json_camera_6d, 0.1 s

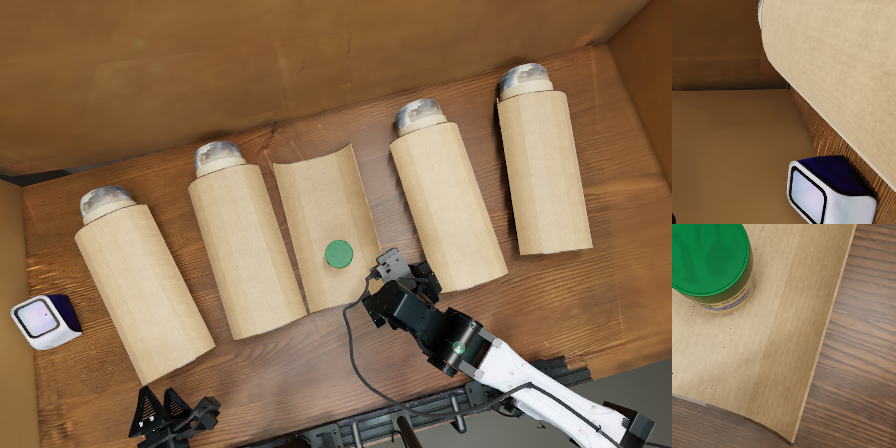R 108 115 830, -24 -27 93, 85 -52 7, 92. L -336 324 793, -44 -79 44, 21 38 90, 73. Camera 1034, 0 -16 -99
{"right": {"position": [0.108, 0.115, 0.830], "rotation": [-0.461, -0.812, -0.357, 0.854, -0.515, 0.069], "gripper": 0.092}, "left": {"position": [-0.336, 0.324, 0.793], "rotation": [0.875, -0.484, 0.006, 0.206, 0.384, 0.900], "gripper": 0.073}}

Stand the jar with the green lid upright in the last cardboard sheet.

{"right": {"position": [0.109, 0.115, 0.827], "rotation": [-0.459, -0.812, -0.361, 0.853, -0.516, 0.077], "gripper": 0.092}, "left": {"position": [-0.336, 0.324, 0.793], "rotation": [0.876, -0.482, 0.007, 0.205, 0.384, 0.900], "gripper": 0.074}}
